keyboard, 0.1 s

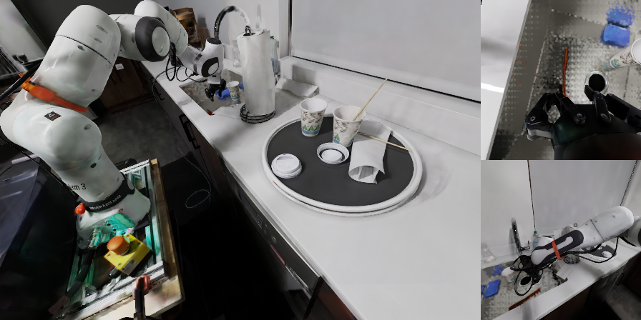R -227 505 1119, -23 92 31, 74 -5 68, 59. Camera 477, -10 68 73, 99 15 0

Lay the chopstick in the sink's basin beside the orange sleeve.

> a1 r22 s5 z10
